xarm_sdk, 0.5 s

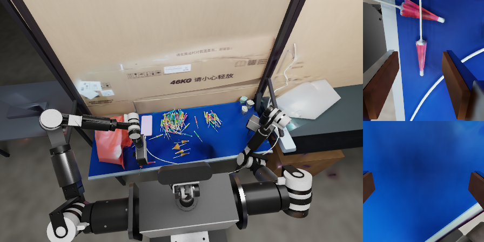R 407 -469 51, 2 -2 -100, -70 -72 0, 74. L 331 200 72, 0 0 -100, 100 4 0, 34. Camera -160 13 1218, 53 -3 -85, -11 -99 -3
right.set_servo_cartesian([406.7, -468.9, 50.5, 179.9, -1.8, -44.1])
right.set_gripper_position(850)
left.set_servo_cartesian([331.4, 199.6, 71.6, -179.9, 0.0, 92.3])
left.set_gripper_position(385)

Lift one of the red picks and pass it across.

left.set_servo_cartesian([331.3, 200.7, 49.6, -180.0, 0.1, 92.0])
left.set_gripper_position(231)
